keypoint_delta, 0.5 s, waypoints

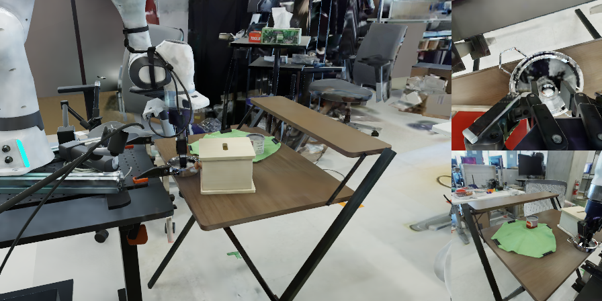R -131 442 1035, 0 100 0, -11 0 99, 36. Camera 486, 0 37 93, 100 0 0

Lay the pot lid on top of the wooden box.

R500500498501500495497500504
